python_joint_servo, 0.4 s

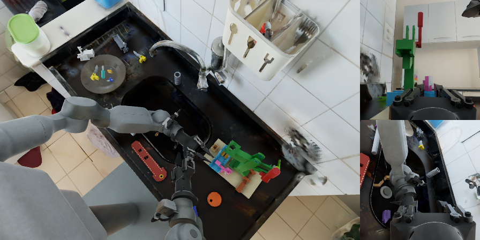R joints 30 20 -105 131 16 -15 15, 406 -48 317, 59 65 -48, 67 -7 74, 43. L joints 23 -76 43 -38 -67 -47 63, 481 -132 228, 11 -95 28, -99 -11 -1, 22. Camera 293 -157 1080, 23 25 -94, 73 -68 0
right.servo_j([0.518, 0.348, -1.824, 2.295, 0.273, -0.261, 0.256])
right.gripper.move(0.043)
left.servo_j([0.393, -1.328, 0.754, -0.666, -1.178, -0.813, 1.095])
left.gripper.move(0.022)

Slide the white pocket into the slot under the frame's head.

right.gripper.move(0.044)
left.servo_j([0.462, -1.032, 0.650, -1.050, -1.025, -0.603, 0.921])
